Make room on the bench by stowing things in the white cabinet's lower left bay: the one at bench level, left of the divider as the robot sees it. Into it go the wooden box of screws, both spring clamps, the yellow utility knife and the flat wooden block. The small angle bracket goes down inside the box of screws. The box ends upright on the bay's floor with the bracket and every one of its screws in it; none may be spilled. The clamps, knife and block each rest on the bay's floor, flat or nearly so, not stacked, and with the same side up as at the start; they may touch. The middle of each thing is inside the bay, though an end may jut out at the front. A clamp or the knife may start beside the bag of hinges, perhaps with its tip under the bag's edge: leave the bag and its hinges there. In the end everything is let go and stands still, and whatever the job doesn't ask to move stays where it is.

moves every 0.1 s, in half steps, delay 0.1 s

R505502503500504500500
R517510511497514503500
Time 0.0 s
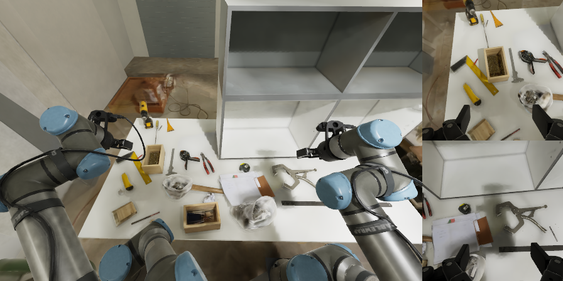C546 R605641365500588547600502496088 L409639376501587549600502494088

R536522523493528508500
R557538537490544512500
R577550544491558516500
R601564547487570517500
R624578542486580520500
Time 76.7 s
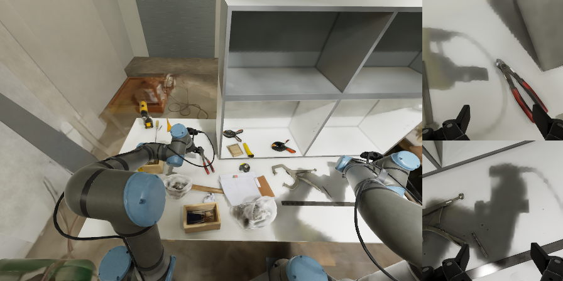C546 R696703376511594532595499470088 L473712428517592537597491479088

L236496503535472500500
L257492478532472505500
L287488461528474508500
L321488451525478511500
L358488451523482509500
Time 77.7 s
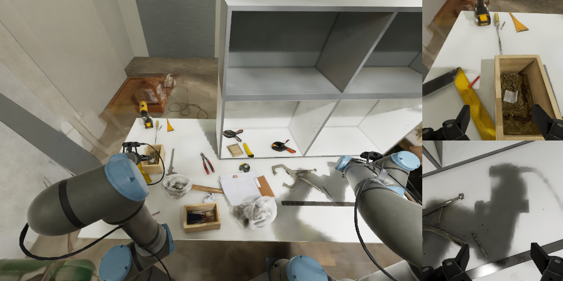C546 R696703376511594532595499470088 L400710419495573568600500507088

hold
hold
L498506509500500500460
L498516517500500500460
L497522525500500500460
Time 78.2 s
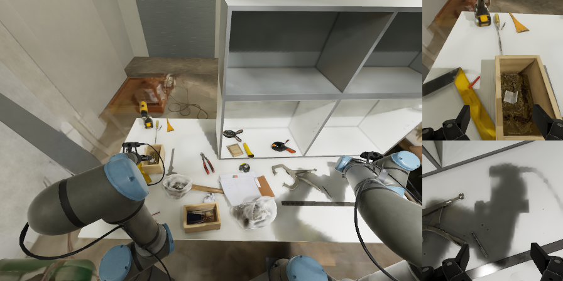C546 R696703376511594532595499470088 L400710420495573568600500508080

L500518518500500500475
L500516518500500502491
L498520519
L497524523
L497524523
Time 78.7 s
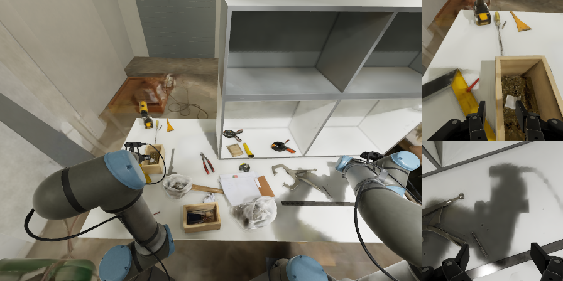C546 R696703376511594532595499470088 L399715424495573568600500508046

L499524525
L499524525
L499524525
L499524523
L499516515
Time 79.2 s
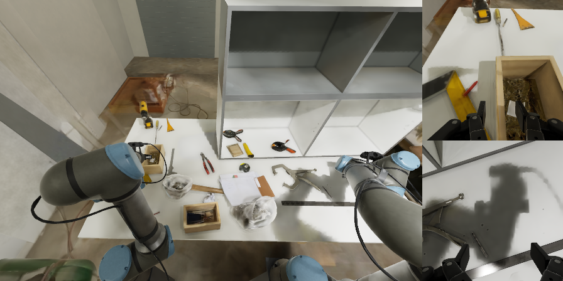C546 R696703376511594532595499470088 L399721429495573568600500508046

L500510510
L499504506
L499504506500500500460
L498502502500500500460
L500500502500500500460
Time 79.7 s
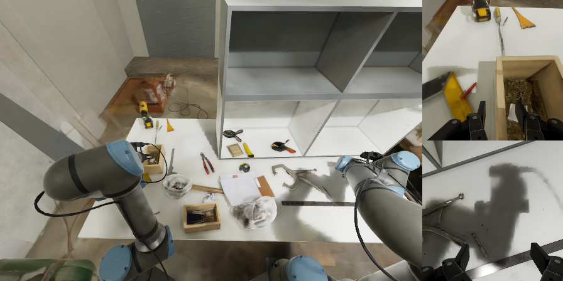C546 R696703376511594532595499470088 L399723431495573568600500508038

L500500502500500500470
L500500502500500500487
L500500502500500500488
L500500500500500500488
L500500500500500500488
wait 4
L500488500
L500476500
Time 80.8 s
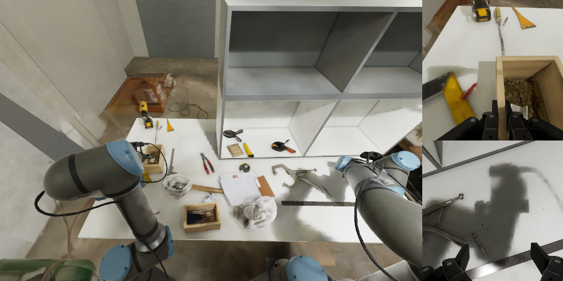C546 R696703376511594532595499470088 L399723431495573568600500508012

L500464500
L498460502
L498468502
L498468502
L498466502
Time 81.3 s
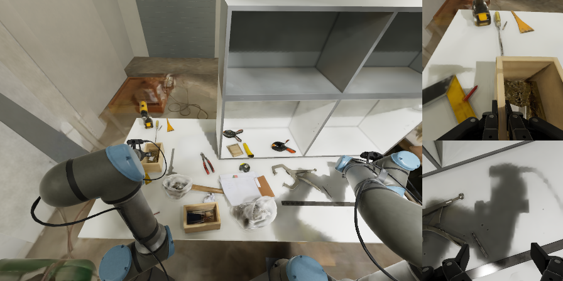C546 R696703376511594532595499470088 L399717431495574567600500508012

L498460502
L498460502
L498468502
L498480502
L498492502
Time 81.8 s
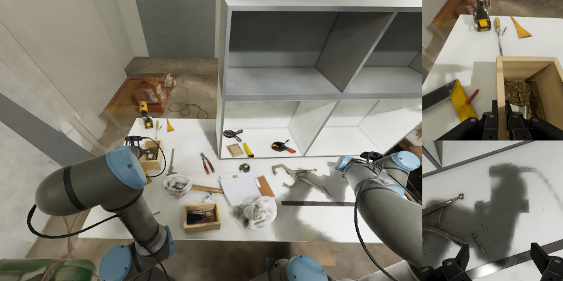C546 R696703376511594532595499470088 L399711431495574568600500508012

L498494502
L498494502
L498494502
L500494502
L500496502
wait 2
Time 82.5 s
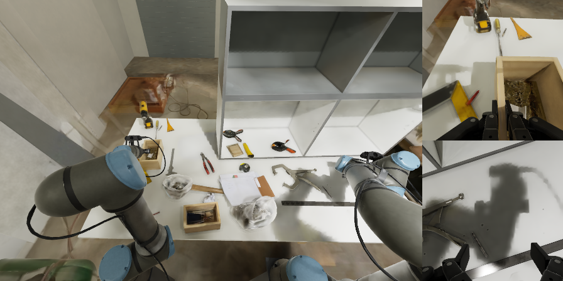C546 R696703376511594532595499470088 L399710431495573568600500508012

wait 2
L508498500
L533494503498502498490
L573488506495504497490
L616480507493506497490
L650474504493506497490
L681466493493506497490
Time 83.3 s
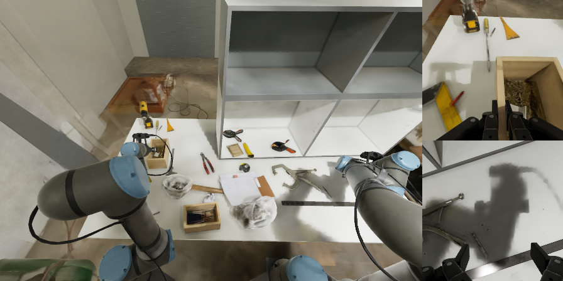C546 R696703376511594532595499470088 L413707432497575566600499505012

L700458478493508497490
L717450460494508499490
L720444441494508501490
L722438422497508503490
L712434404498510502490
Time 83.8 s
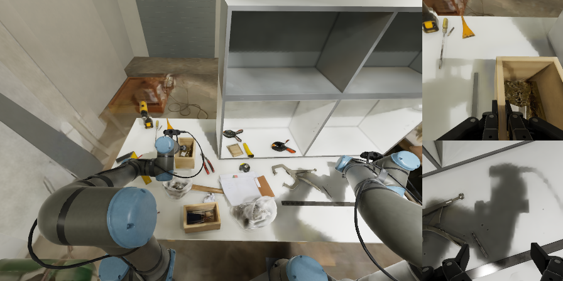C546 R696703376511594532595499470088 L460697425501578562600499499012

L699432390502510502490
L675432382504508501490
L652434380504508501490
L624440386504506501490
L599448400504506501490
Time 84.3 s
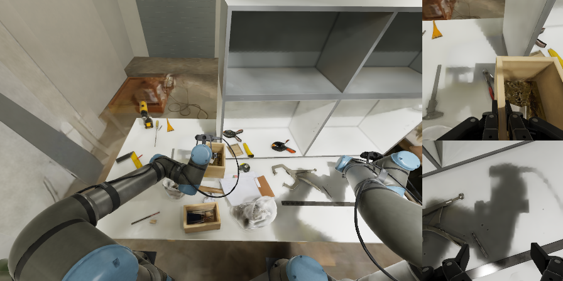C546 R696703376511594532595499470088 L501682400505577563600500492012

L571460423504504499490
L541474452
L516488480
L503496495
hold
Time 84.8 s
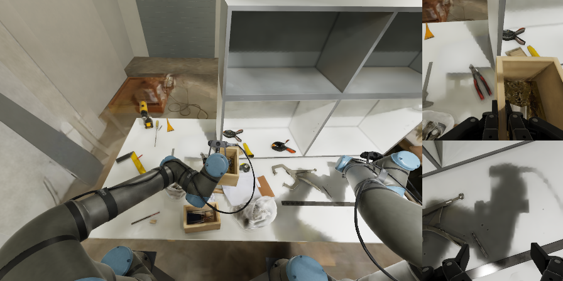C546 R696703376511594532595499470088 L513676387507576565599500490012

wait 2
L503498505
L515494519
L534490542502498502490
L551488564
L570486585
L584488602500496500490
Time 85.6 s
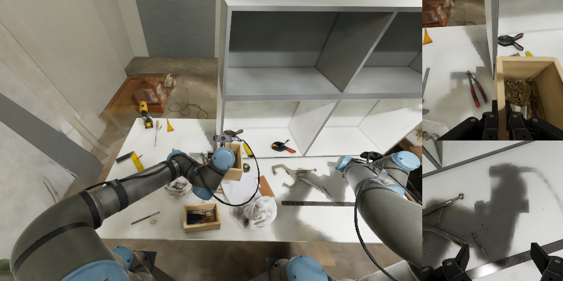C546 R696703376511594532595499470088 L520673395506575566600500491012

L597494616
L607506624500494500490
L612516629
L617530632500494500490
L617542632502494500490
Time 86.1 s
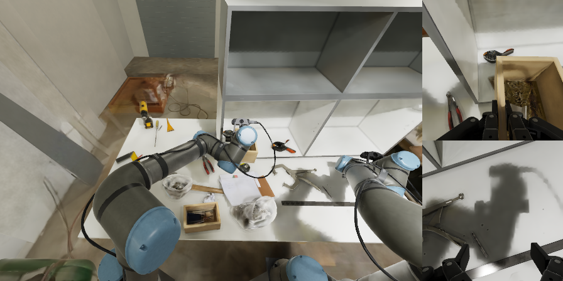C546 R696703376511594532595499470088 L543673422504575566600500494012

L616558626502494500490
L612572617500494502490
L603580606
L595590596500494502490
L582592582
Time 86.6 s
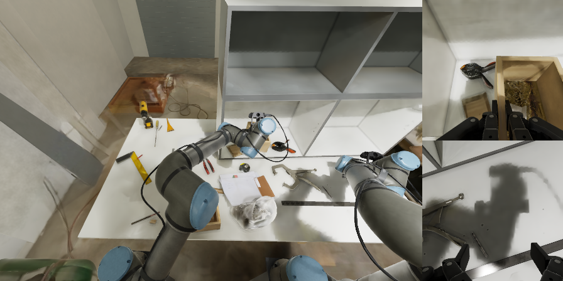C546 R696703376511594532595499470088 L568686449501574567600500498012

L572592568502494500490
L559590555
L549580545
L536570533500498500490
L528552523
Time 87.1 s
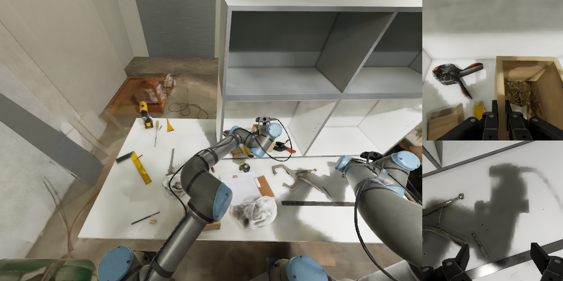C546 R696703376511594532595499470088 L583704463499574568600500501012

L515536511
L507518505
L500508500
hold
L500504500
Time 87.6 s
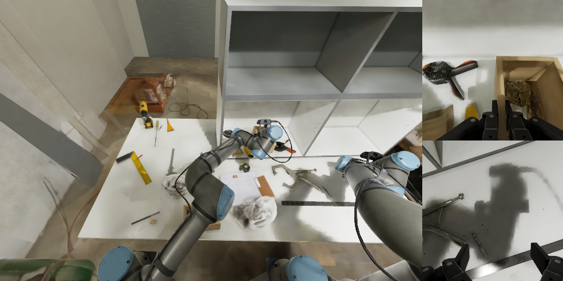C546 R696703376511594532595499470088 L585710465499573568600500502012

L500504500
L500504500
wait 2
L500514500
L500522500
L500528500
L500526500
L500524500
L500518500
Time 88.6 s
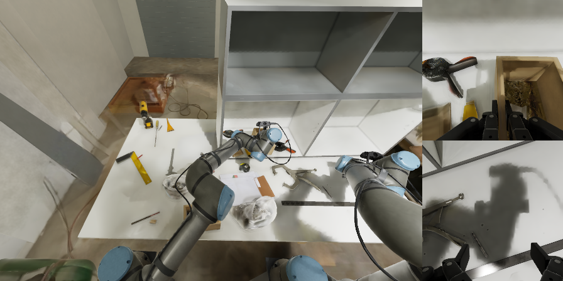C546 R696703376511594532595499470088 L585714465499574568600500502012

L500514500
L500508500500498500522
L500504500500498500522
L500500500500500500522
L500504498500502502513
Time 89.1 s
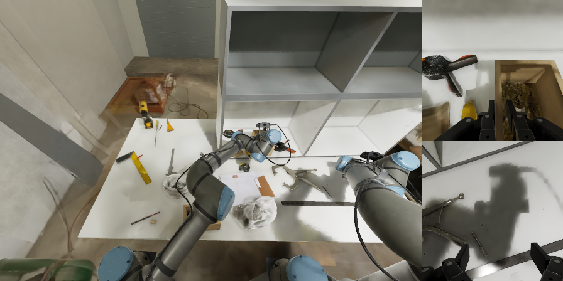C546 R696703376511594532595499470088 L585716465498573568600500503027

L500504498
hold
hold
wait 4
L500488500
L500476500
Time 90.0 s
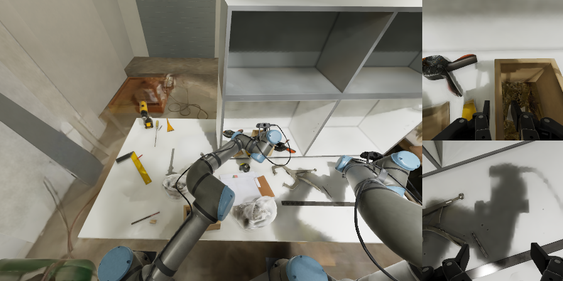C546 R696703376511594532595499470088 L585716465498573568600500502034

L500466500
L500468500
L500474500500500500540
L500478500500500500540
L500486500500500500540
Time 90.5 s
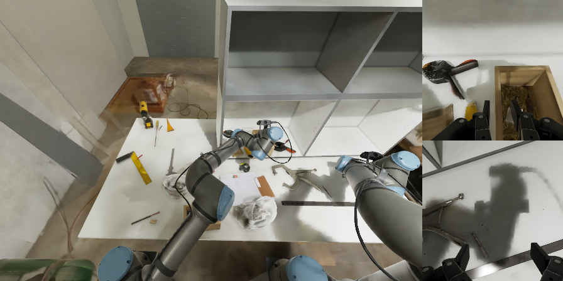C546 R696703376511594532595499470088 L585710465498573568600501502040

L500492502500500500540
L500498502500500500528
L500500500500500500515
L500506500
L500506500
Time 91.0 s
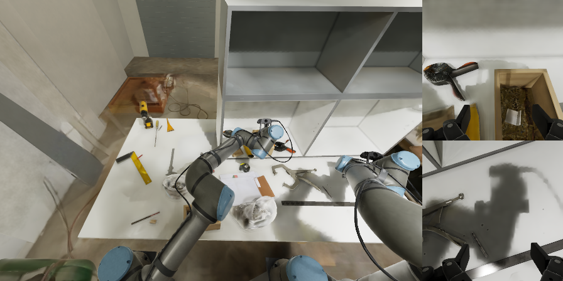C546 R696703376511594532595499470088 L585709465498573568600500502087

hold
L498508498
L498506500
hold
L500496502
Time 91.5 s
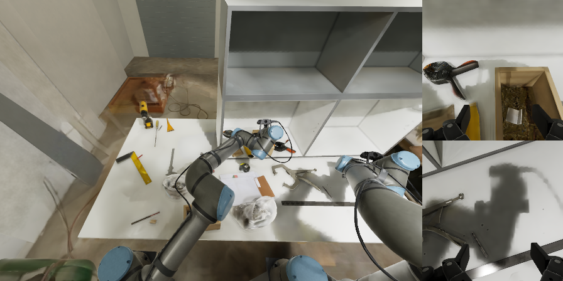C546 R696703376511594532595499470088 L585709465498573568600500502088

hold
hold
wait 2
L510484479
L531448426500508500500
L548402356500516500500
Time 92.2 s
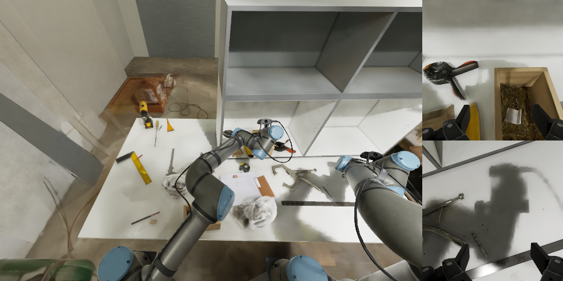C546 R696703376511594532595499470088 L586708463498573568600501502088

L551370306502522498500
L537378307502520498500
L519414356500514498500
L507456431500506500500
L502484481
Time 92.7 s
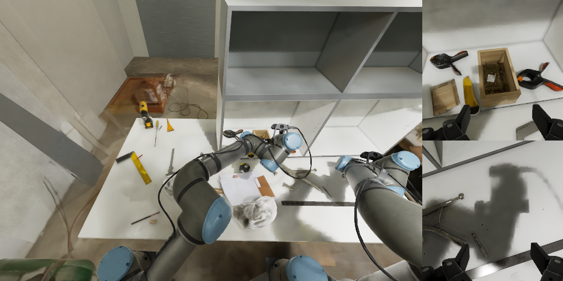C546 R696703376511594532595499470088 L594687428507574567599500489088

L502494498
L502498498
hold
hold
hold
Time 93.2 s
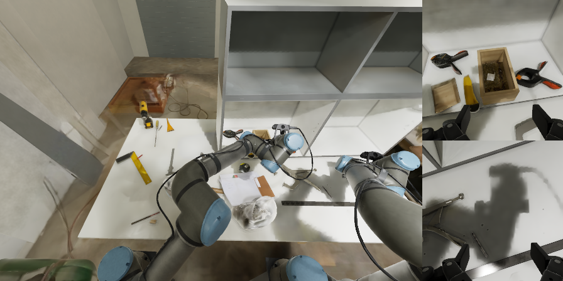C546 R696703376511594532595499470088 L594686427507573567599500489088

hold
hold
hold
hold
hold
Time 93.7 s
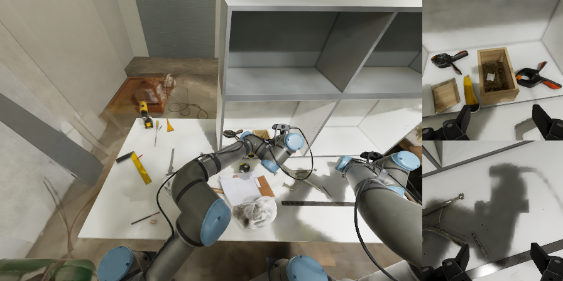C546 R696703376511594532595499470088 L594686427507573567599500489088

hold
hold
hold
hold
hold
